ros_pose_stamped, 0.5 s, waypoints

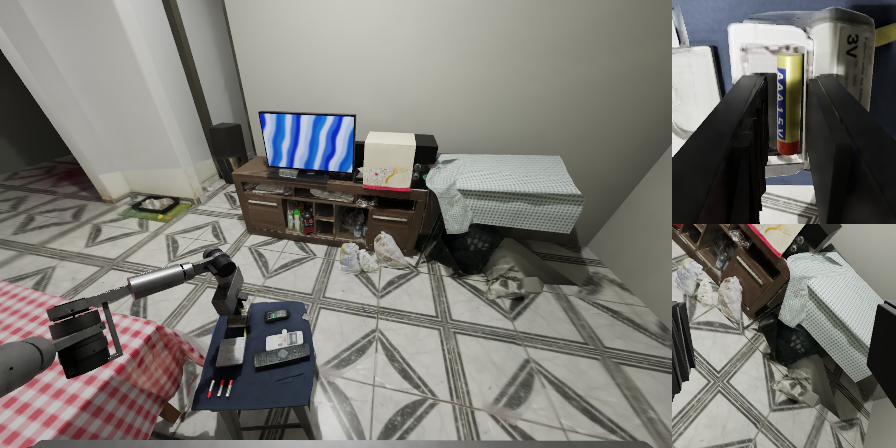R 350 -514 763, 88 1 -47, 31 -77 57, 72. L 591 375 70, 7 3 -100, -100 -4 -7, 15. Base. Camera 80 1 822, 81 1 -58, 0 -100 -1
right_pose: {position: {x: 0.3504, y: -0.5144, z: 0.7628}, orientation: {x: 0.804, y: 0.295, z: 0.486, w: 0.173}}
right_gripper: {position: 0.0719}
left_pose: {position: {x: 0.5905, y: 0.3745, z: 0.0699}, orientation: {x: -0.723, y: 0.690, z: -0.015, w: 0.037}}
left_gripper: {position: 0.0155}
base: {forward: 0.0000, left: 0.0000, turn_left: 0.000}

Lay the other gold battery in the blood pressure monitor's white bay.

right_pose: {position: {x: 0.3503, y: -0.5144, z: 0.7628}, orientation: {x: 0.804, y: 0.296, z: 0.486, w: 0.173}}
left_pose: {position: {x: 0.5892, y: 0.3725, z: 0.0829}, orientation: {x: -0.721, y: 0.692, z: -0.015, w: 0.038}}
left_gripper: {position: 0.0234}
